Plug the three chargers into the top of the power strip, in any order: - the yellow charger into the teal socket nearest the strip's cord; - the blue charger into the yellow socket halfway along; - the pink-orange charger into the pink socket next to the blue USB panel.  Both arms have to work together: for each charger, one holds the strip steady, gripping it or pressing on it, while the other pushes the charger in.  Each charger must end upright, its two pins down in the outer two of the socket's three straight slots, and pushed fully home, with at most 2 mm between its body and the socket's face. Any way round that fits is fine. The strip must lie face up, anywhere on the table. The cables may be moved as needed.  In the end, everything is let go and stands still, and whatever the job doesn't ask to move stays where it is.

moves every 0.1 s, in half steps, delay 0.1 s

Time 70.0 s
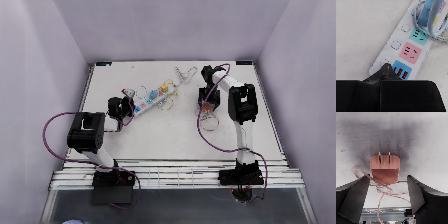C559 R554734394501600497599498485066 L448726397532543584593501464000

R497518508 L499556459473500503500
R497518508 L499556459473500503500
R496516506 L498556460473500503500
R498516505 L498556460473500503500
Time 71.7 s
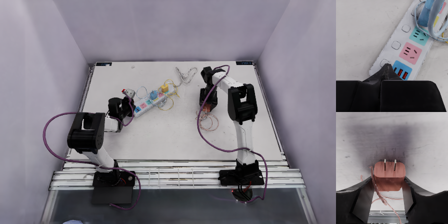C559 R552736395498600498599501485045 L448726397532543584593501464000

R507500501 L498556460473500503500
R508500503 L499556459473500503500
R508500503 L499556459473500503500
R503474501 L498556460473500503500
R499450498 L498556460473500503500
R478428490501472497490 L499556459473500503500
R454410479498446505490 L499556459473500503500
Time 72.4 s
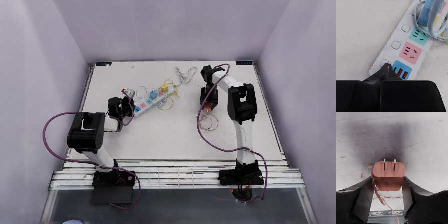C559 R554734395504600499599496485044 L448726397532543584593501464000

R434412470498420510490 L498556460473500503500
R422420462497404512490 L498556460473500503500
R423432457495398513490 L499556459473500503500
R428436459495396513490 L500556461475500502500
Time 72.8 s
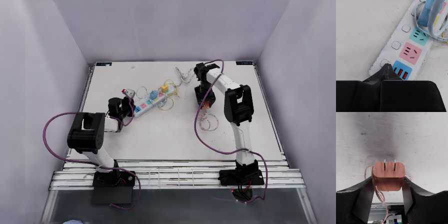C559 R549727394507600500599493512044 L448726397532543584593501464000

R428438466497396514490 L498556460473500503500
R429444468498396516490 L498556460473500503500
R427450467498396516490 L499556459473500503500
R427452468499394518490 L499556459475500502500
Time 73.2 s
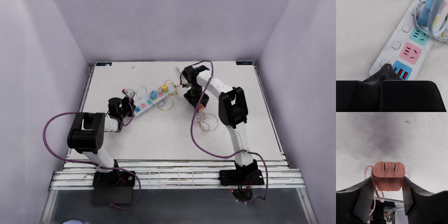C559 R540724388509600498579494561044 L448726397532543584593501464000

R425456467499394518490 L498556460473500503500
R424460466499394518490 L499556459473500503500
R423470464497394519490 L499556459473500503500
R423478464497394519490 L498556460473500503500
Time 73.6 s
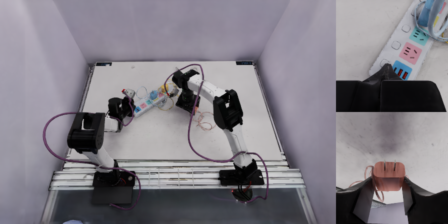C559 R531724384509600499542497591044 L448726397532543584593501464000

R419494465497394519490 L498556460473500503500
R416506467498394520490 L498556460473500503500
R419520470499416522490 L498556460473500503500
R423528474501436522490 L499556459473500503500
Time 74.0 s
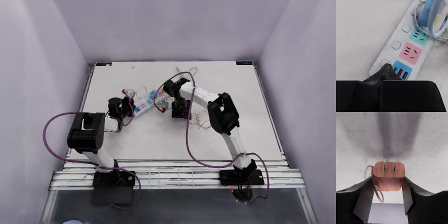C559 R523729378511599498496502600044 L448726397532543584593501464000

R435526487501460523490 L499556459473500503500
R447524493501476523490 L498556460473500503500
R456518495501486522490 L498556460473500503500
R464518492497490519490 L499556459473500503500
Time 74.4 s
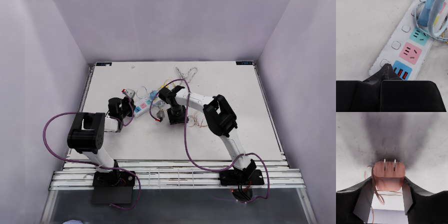C559 R518735377509600501477501597044 L448726397532543584593501464000

R467508488496492517490 L499556459473500503500
R468506486494492516490 L498556460473500503500
R469504485494492516490 L498556460473500503500
R469504485494492516490 L499556459473500503500
R469504485494492516490 L498556460475500502500
R469504485494494516490 L498556460473500503500
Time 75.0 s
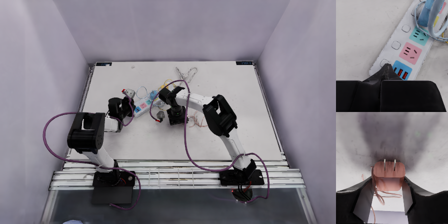C559 R518736377508600502476500597044 L448726397532543584593501464000

R470504487496494515490 L499556459473500503500
R472504486496496515490 L498556460473500503500
R472504486496496515490 L498556460473500503500
R472504486494498516490 L499556459473500503500
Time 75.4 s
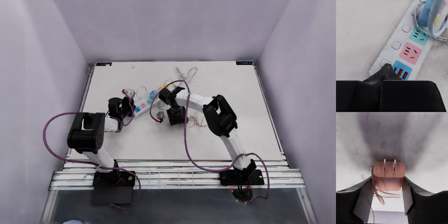C559 R518736377508600502475500597044 L448726397532543584593501464000

R472504486493498514490 L499556459473500503500
R472504486493498514490 L498556460475500502500
R472504486493498514527 L498556460473500503500
R472504486493498514527 L499556459473500503500
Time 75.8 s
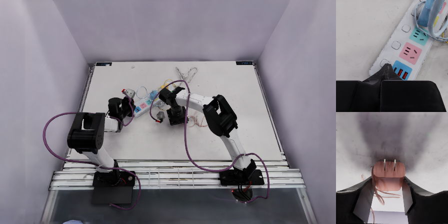C559 R518736377508600502474500597044 L448726397532543584593501464000

R472504486493498514525 L498556460473500503500
R478502484492498512500 L498556460473500503500
R486502482492498508500 L499556459473500503500
R493498488493498505500 L499556459473500503500
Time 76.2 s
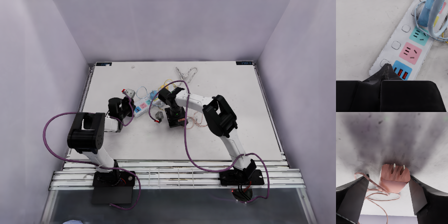C559 R516736377504600502474499597070 L448726397532543584593501464000

R497496493 L498556460473500503500
R498468494 L499556459473500503500
R499440492 L498556460473500503500
R503386488 L500556461473500503500
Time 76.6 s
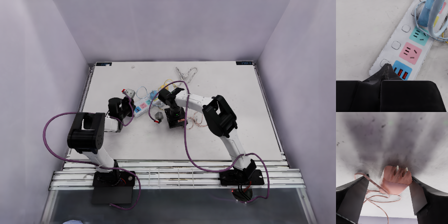C559 R515737376503600500474500596070 L448726397532543584593501464000

R509336485 L499556459473500503500
R517316479502532506500 L498556460473500503500
R525314472502564506500 L498556460473500503500
R533354466497598503500 L500556461473500503500
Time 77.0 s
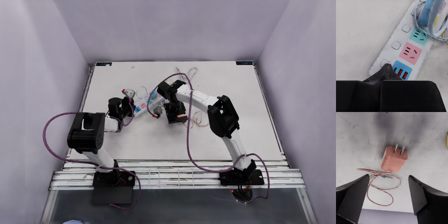C559 R514721375500600500477500597070 L448726397532543584593501464000

R539396465491622500500 L499556459473500503500
R540432467487636499500 L498556460473500503500
R537448475487644499500 L498556460475500502500
R528460484488646498500 L499556459475500502500
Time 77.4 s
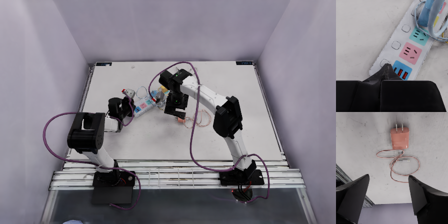C559 R515707372496600499518501598070 L448726397532543584593501464000

R517466488489646500500 L498556460473500503500
R508472494489646500500 L499556459473500503500
R504478498490648502500 L499556459473500503500
R501484502489648500500 L498556460473500503500
